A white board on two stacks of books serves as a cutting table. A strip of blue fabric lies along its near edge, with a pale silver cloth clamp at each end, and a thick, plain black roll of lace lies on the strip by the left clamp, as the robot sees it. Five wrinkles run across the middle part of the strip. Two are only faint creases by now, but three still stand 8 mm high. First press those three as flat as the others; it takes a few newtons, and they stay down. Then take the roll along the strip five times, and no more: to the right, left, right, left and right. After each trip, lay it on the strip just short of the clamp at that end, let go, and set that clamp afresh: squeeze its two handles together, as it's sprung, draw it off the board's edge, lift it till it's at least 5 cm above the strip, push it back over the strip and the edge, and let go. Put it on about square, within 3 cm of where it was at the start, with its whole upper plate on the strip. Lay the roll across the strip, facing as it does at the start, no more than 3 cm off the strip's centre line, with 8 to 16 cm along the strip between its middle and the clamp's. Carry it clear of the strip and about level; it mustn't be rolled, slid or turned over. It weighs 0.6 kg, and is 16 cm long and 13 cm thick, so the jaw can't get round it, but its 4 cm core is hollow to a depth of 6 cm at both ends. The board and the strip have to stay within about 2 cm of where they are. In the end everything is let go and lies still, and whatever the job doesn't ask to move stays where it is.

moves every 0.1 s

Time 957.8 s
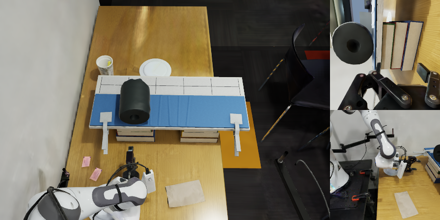C556 R455814405496519598504598481079e423698294

R422468458502489503500e560416525
R428451466505490502500e558424516
R442447472506491501500e551437509
R462456478505493500500e539453503
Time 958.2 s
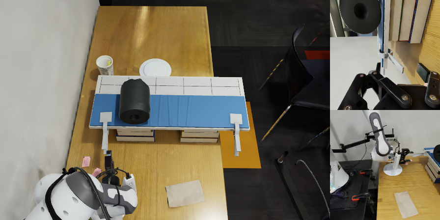C556 R433805399487514598500599486079e436682301

R480470481503495499500e526469500
R492484483501496498500
R497493483500497497500
R497497484500497497500
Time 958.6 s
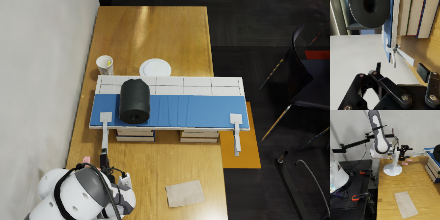C556 R431800398486513598499599487079e440676301

R497497485500497497500
R497497486500497497500
R498497488500497498500
R499496492
